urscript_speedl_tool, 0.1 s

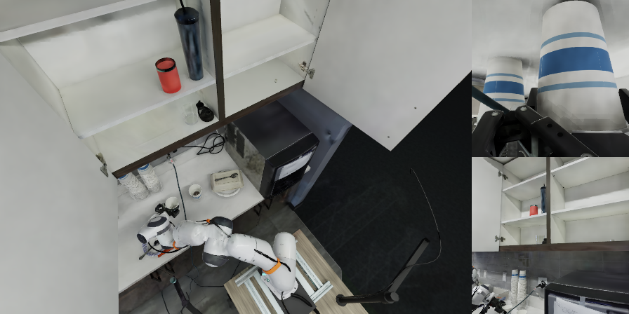R -425 1442 578, 24 56 79, -95 -4 31, 81. Camera 1530, 0 83 56, 100 0 0

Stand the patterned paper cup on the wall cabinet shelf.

speedl(in_tool([0.004, 0.002, 0.002, -0.01, -0.03, 0.00]), a=5)
rq_move(21)
